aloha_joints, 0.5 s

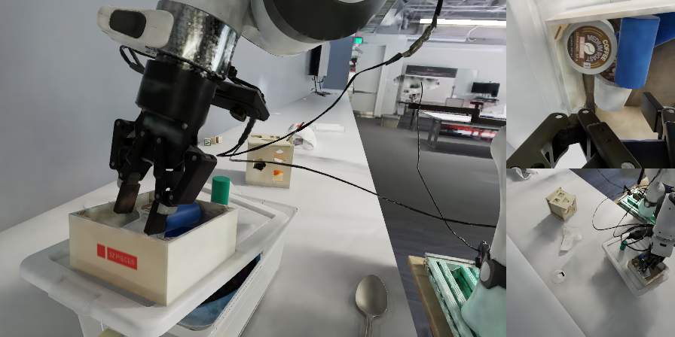R joints 10 6 19 -117 5 140 -45, 554 328 179, 21 22 -95, -94 32 -13, 50. Camera 354 611 341, 24 -93 -29, -96 -27 7
[0.181, 0.101, 0.338, -2.045, 0.086, 2.446, -0.789, 0.57]

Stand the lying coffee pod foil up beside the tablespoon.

[0.184, 0.109, 0.337, -2.042, 0.078, 2.453, -0.778, 0.57]
